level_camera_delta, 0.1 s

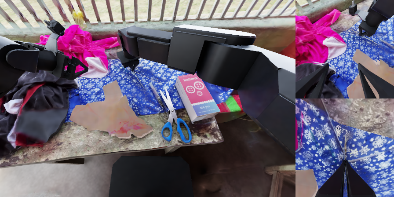R -76 424 415, -5 100 8, 88 1 48, 3. L -249 305 312, 30 76 57, 88 1 -47, 73. Base. Camera 627, 0 86 50, 100 0 0

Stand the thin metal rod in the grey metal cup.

R503502500500499499497 L500500500500500500501 B500500500
